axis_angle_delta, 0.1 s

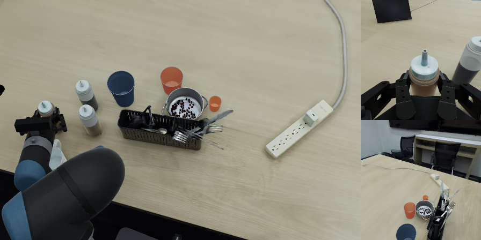R 317 648 125, 75 43 -50, 50 -87 0, 42. Camera -26 52 1360, 36 17 -92, 42 -91 0

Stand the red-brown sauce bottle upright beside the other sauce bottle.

position: -0.1 -0.1 -0.5; rotation: -0.64 0.75 0.18 0.1; gripper: 7.2
